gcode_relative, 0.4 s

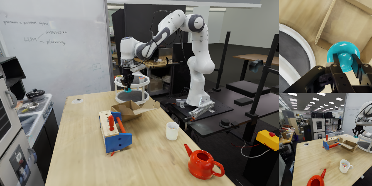R 581 -60 197, 0 -2 -100, 81 58 -1, 26. Camera 904 944 610, -35 -85 -39, -92 38 0

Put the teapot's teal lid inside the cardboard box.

G91 G1 X0.7 Y0.1 Z-0.2 A-0.2 B0.0 C0.3 S0.0
